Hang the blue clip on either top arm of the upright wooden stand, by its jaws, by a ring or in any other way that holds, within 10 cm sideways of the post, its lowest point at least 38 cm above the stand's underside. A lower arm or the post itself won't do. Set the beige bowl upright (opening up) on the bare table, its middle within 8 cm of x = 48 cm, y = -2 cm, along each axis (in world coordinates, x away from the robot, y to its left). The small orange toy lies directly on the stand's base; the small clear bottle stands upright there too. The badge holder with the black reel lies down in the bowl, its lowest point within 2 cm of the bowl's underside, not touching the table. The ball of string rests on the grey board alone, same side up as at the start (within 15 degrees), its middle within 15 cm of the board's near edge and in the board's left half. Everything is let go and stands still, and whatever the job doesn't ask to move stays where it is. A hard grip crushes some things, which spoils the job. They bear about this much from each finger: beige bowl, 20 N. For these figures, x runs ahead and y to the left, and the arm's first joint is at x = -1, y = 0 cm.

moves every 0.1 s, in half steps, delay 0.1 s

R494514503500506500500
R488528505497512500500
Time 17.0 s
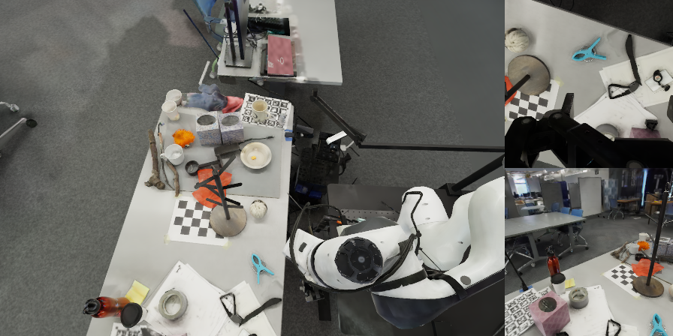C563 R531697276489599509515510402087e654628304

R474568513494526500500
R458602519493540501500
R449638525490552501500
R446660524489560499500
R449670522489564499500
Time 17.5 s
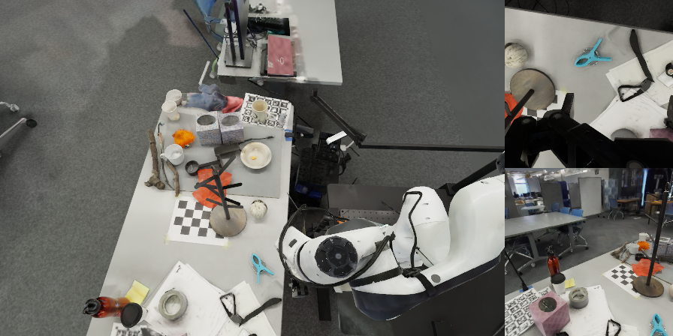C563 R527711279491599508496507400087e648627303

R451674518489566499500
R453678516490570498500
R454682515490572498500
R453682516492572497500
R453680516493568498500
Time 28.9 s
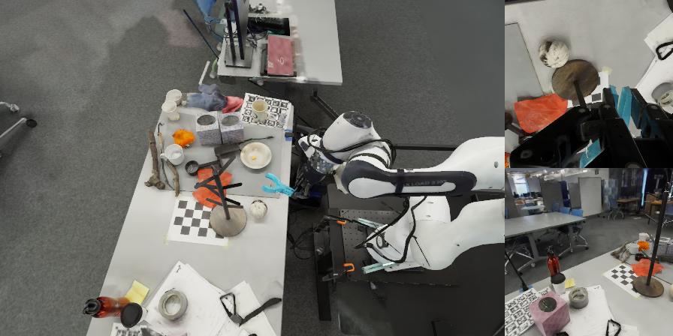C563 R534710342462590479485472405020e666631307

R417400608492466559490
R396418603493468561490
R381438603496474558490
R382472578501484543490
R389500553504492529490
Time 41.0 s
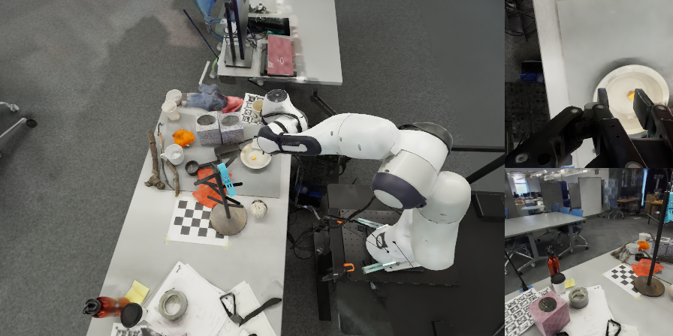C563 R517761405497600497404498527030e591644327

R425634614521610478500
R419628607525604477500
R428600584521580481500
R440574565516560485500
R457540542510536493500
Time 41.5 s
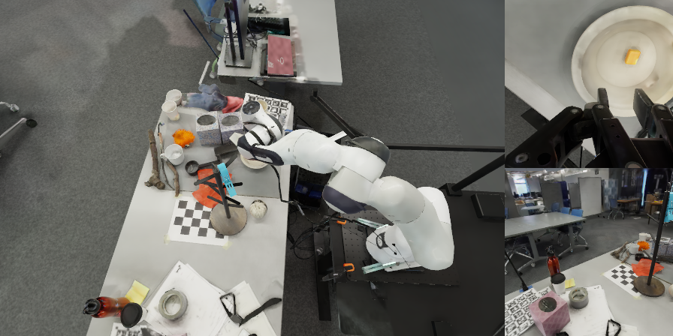C563 R508785422512599507439502579030e570668332

R470512527504520499500
R479494516499510501500
R485486508497506503500
R487486504496504504500
R489490499496504504500
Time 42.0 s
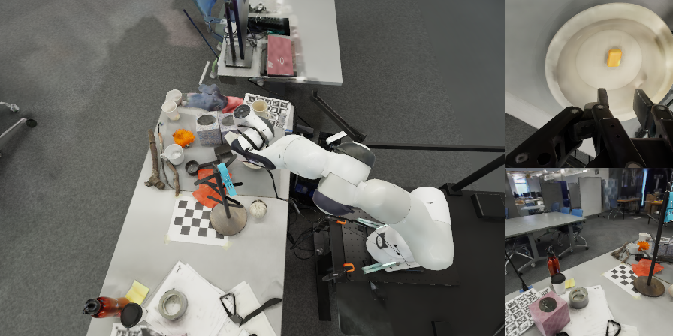C563 R505789426516598511448499585030e566678334

R492494500
R494498500
hold
R500504500
hold
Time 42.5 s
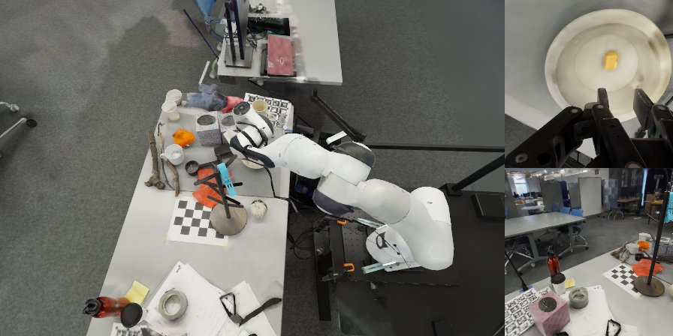C563 R503787426515599508450500586030e566678335

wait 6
R499506499
R499512499
R494532497
R492548497
R489566497
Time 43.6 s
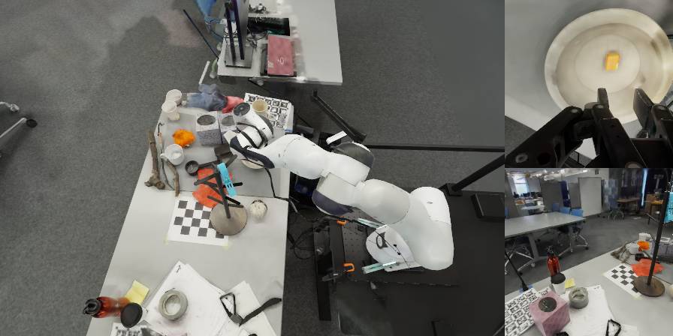C563 R504789426515598508450501586030e565679335

R486574499
R487574504
R490570509
R491558511
R491548511
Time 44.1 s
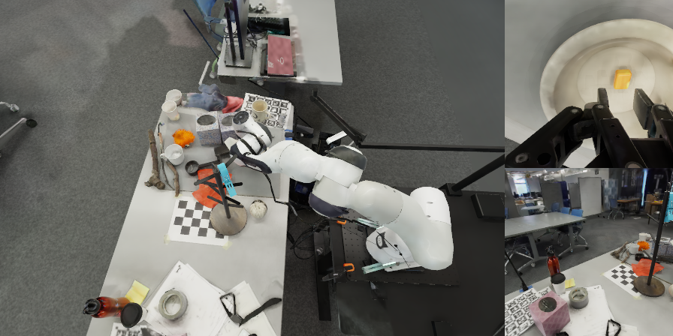C563 R504801425517598508449502586030e563686336

R490536509
R488528508
R487520506
R488516505
R487512504
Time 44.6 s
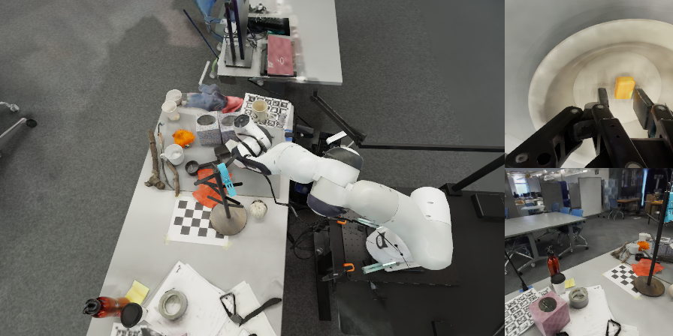C563 R505806426517598508449502586030e563689337

R487510504
R487510504
R489508502
R490508504
R491508502
R496504501
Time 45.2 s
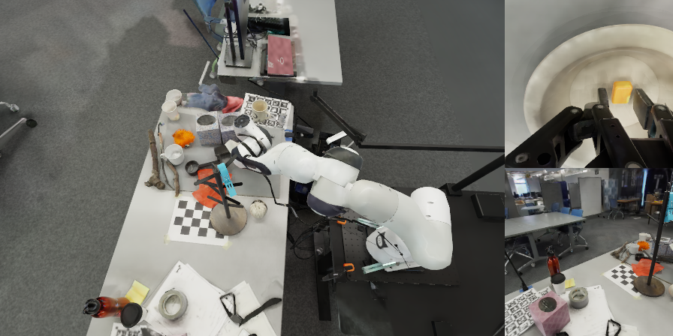C563 R504807426516598508449501586030e563690338

hold
hold
hold
hold
hold
R501500499501500499470
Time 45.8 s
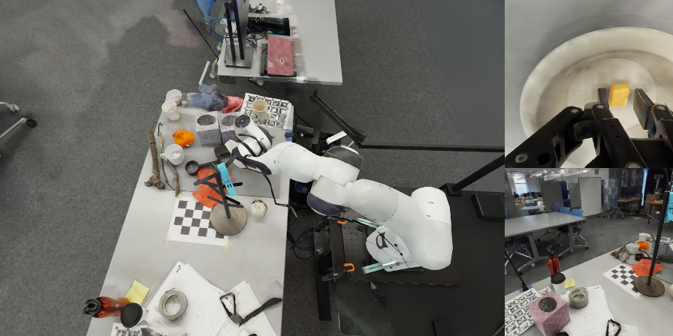C563 R503808426514599508449500586030e563690338

R501500499501500499470
R501500499500500497473
R503500500500500497483
R503500500500500497485
R503500500500500497485
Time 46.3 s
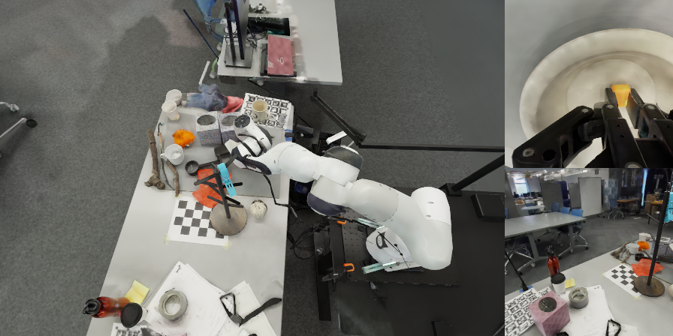C563 R503808426514599508449500586016e563690338

R503500500500500497485
hold
hold
hold
hold
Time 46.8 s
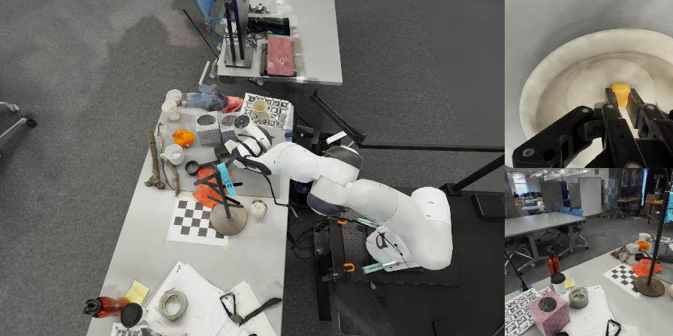C563 R503808426515598509449500586016e563690338

R504488499
R504476499
R503446500
R503416500
R503408497
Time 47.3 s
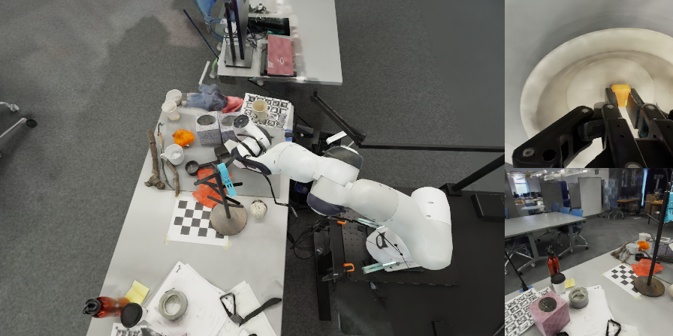C563 R503805427516598509449500586016e563689338

R503412492
R506436486
R511460485
R513478485
R516486485
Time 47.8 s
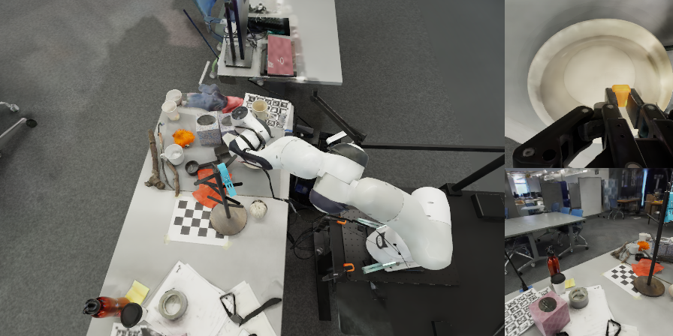C563 R501796428515598509449500586016e564685338

R515486487
R513486488
R510488491
R509492495
R506498497
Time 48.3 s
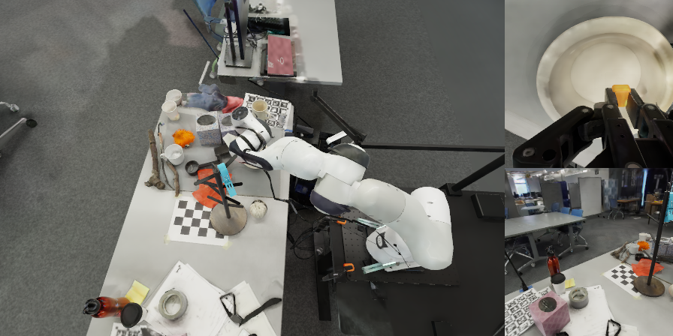C563 R503794426516598509449501586016e564683336

hold
R500504503
R496504504
R494502505
R494502505
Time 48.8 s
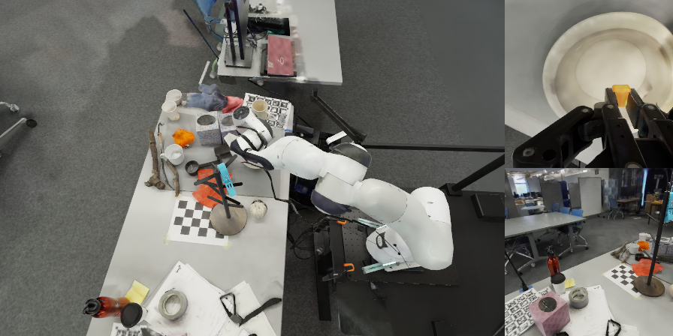C563 R504794426516598508450501587016e565681336

R494502505
R494502505
R496502504
R496504504
R497504503
R497504503
R497504503
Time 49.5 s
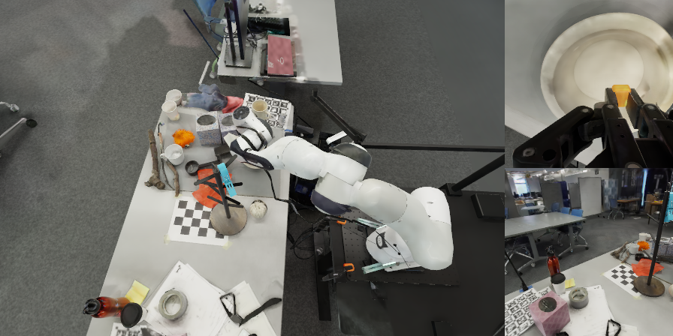C563 R503794426516598509449501586016e565681336

R497504503
R497504503
R497504503
R497504503
R496504493499488501490
R495502483496476504490
R495502456490446507490
R499500431484422509490
R503494402481398512490
R508486384479384516490
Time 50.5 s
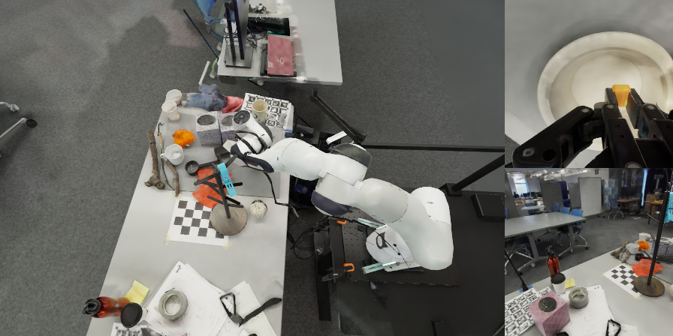C563 R499797421509599509422501562016e566678335

R511478376481380518490
R517474373484380518490
R521474375489376518490
R523474374493372520490
R524478372499370523490
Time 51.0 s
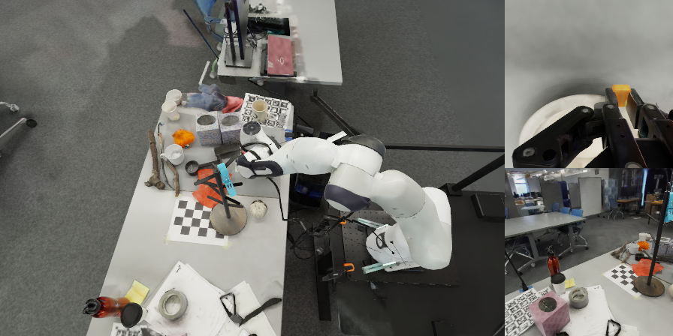C563 R496797404495600504400495496016e571667335

R526478374503370524490
R527480378510370526490
R528480382514370528490
R529482384520372528490
R528482385524374529490
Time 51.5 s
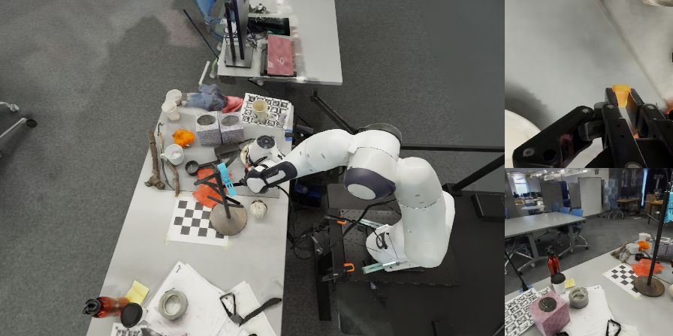C563 R494797382477597496439482423016e581657339

R526486389530378530490
R525490394533382530490
R511502409530402524490
R498514423526422520490
R478530447516452512490
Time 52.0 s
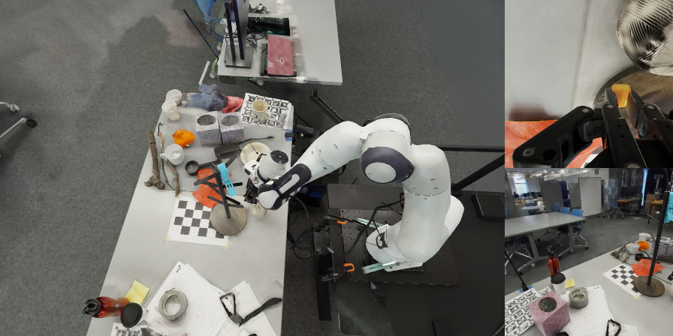C563 R492795363463592490510494401016e589654347

R464544460508474506490
R460552474504488502490
R454552482503494500490
R464548490
R475544496
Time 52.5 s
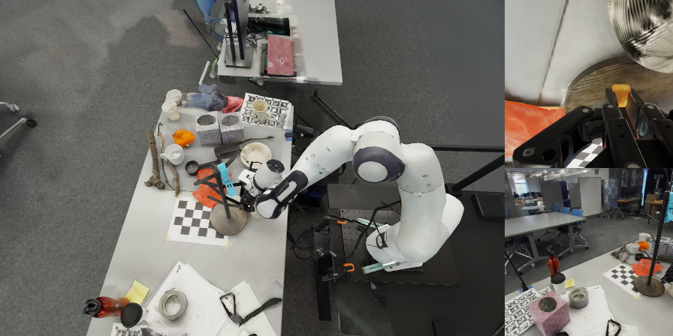C563 R486800356461591488526499404016e585660349

R487534501
R497526506
R501518507
R505514506
R506512503
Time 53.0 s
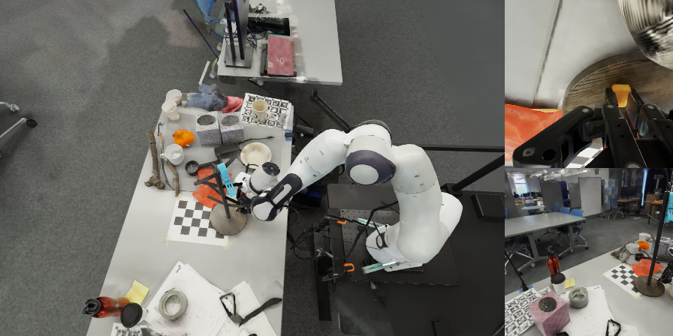C563 R482804356460591488527499404016e581664349

R507512502
R506510500
R504508499
R503504500
hold
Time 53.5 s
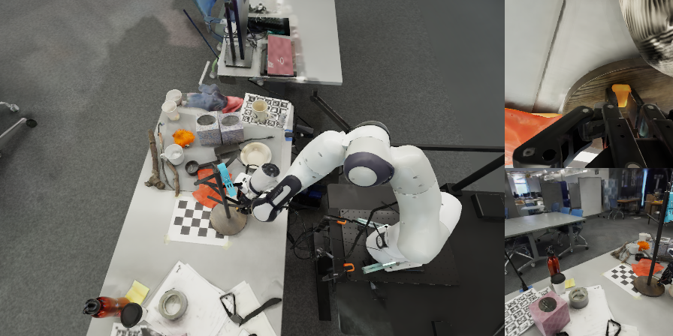C563 R483805356461591489527500404016e581664348

hold
hold
R503500500500502500540
R503500500500502500540
R501500499500502500540
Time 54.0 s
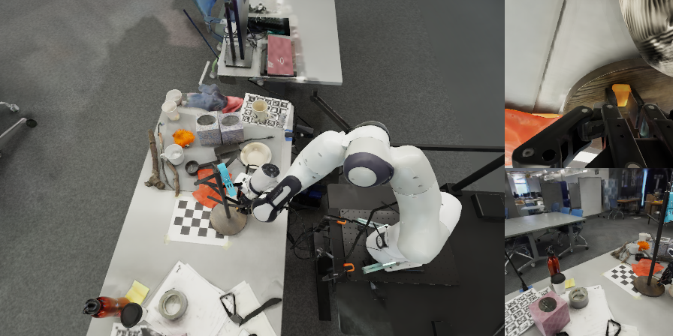C563 R483805356461592489527500404021e581664348

R501500499500500500533
R500498497500500500525
R500498497500500500516
R500498497500500500508
hold
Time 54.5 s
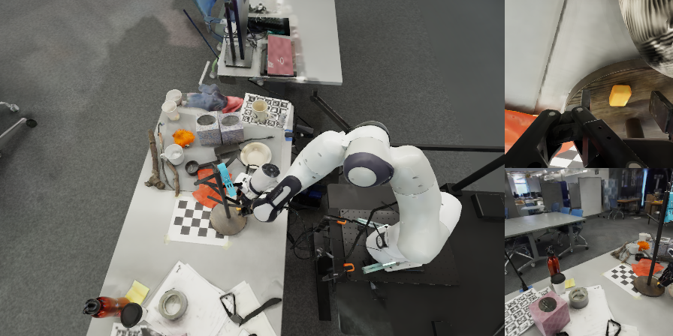C563 R483805356461592489526500404060e581664348

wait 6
R506492500
R508484503
R519466509
R529448517
R548424540501500499500
R562406560503498497500
R578400583515488492500
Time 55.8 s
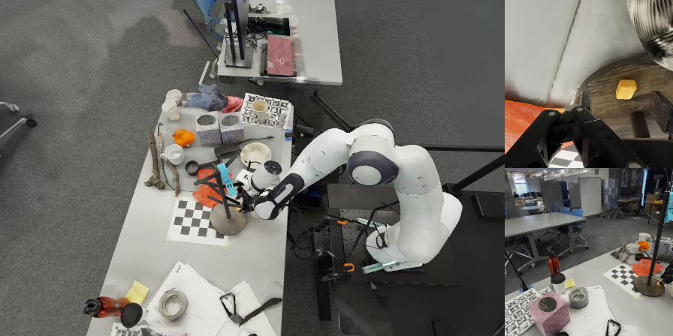C563 R485800360460591492525502403060e584660347

R589402600526478487500
R594414612539468481500
R594426618548462475500
R593440623554458470500
R590450626558456466500
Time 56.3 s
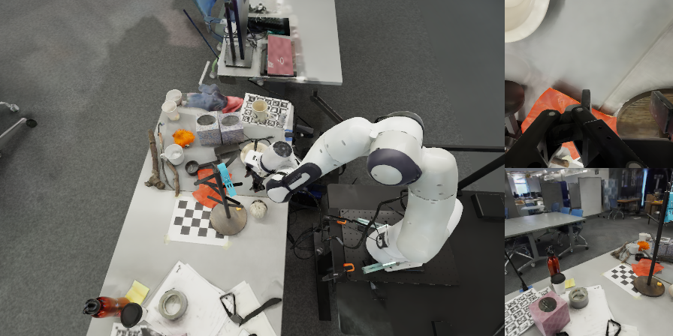C563 R499784386468594511540524411060e592648341

R590462632557456462500
R590470637557458459500
R587480640554460456500
R584488643553462454500
R574500644550466454500
